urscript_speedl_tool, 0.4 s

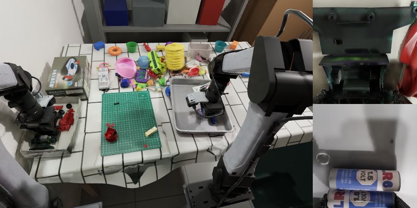R 254 557 429, 0 100 -2, -13 2 99, 48. L -362 553 315, 0 100 -1, 99 0 13, 51. Camera 578, 6 77 64, 100 -7 0

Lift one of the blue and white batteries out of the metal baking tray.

speedl(in_tool([0.174, 0.003, -0.142, -0.08, 0.66, 0.10]), a=5) # right
rq_move(156) # right
speedl(in_tool([-0.012, 0.083, -0.170, -0.35, -0.07, -0.02]), a=5) # left
rq_move(116) # left
